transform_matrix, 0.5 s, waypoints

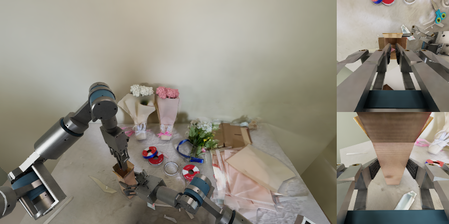R 440 189 131, 52 70 -50, 80 -60 0, 54. L 443 191 222, 1 -1 -100, -60 -80 0, 12. Base. Camera 49 -1 806, 80 1 -61, 0 -100 0
right matrix: 0.296 0.803 0.518 0.440 0.400 -0.596 0.696 0.189 0.867 0.001 -0.497 0.131; gripper: 0.054
left matrix: 0.799 -0.601 0.009 0.443 -0.601 -0.799 -0.006 0.191 0.011 -0.001 -1.000 0.222; gripper: 0.012
base: 0.000 0.000 0.000

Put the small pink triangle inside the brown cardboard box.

right gripper: 0.051
left matrix: 0.805 -0.593 0.000 0.444 -0.593 -0.805 -0.005 0.191 0.003 0.005 -1.000 0.159; gripper: 0.007
base: 0.000 0.000 -0.001
